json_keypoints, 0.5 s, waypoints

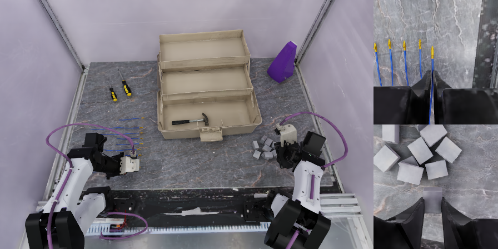R 200 -363 57, 59 12 -80, 31 -95 9, 24. L 139 245 52, 16 -58 -80, -99 -6 -15, 1. Camera -166 -18 943, 50 3 -86, 2 -100 -2
{"right": {"points": [129.2, -377.6, 153.0, 193.5, -342.4, 55.5, 207.2, -383.8, 59.4]}, "left": {"points": [120.7, 315.0, 147.9, 128.9, 244.4, 50.6, 149.9, 245.7, 53.8]}}

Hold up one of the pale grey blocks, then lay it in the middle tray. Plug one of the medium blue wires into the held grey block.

{"right": {"points": [130.1, -378.0, 159.1, 198.8, -354.4, 63.0, 205.1, -373.3, 64.9]}, "left": {"points": [121.1, 314.8, 156.4, 128.4, 246.3, 57.6, 148.2, 247.3, 60.4]}}
